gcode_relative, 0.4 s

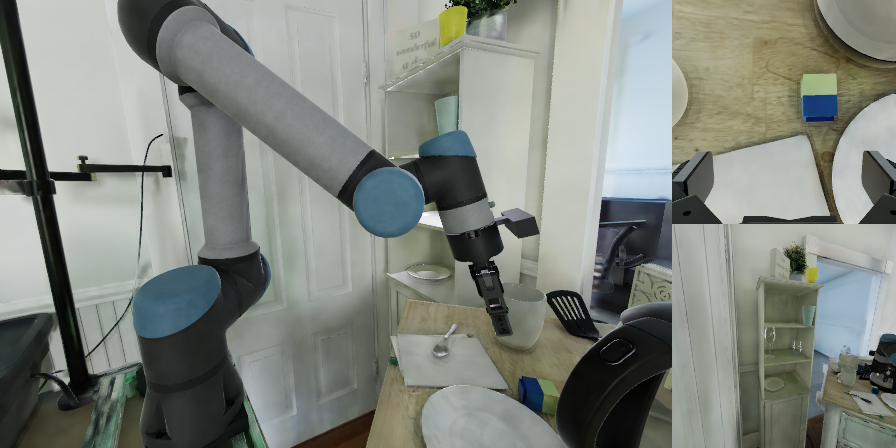R 437 -247 195, 19 -25 -95, -80 -60 0, 85. Camera 7 -458 434, 51 84 -18, 85 -53 -4

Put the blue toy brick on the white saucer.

G91 G1 X-0.2 Y0.2 Z0.2
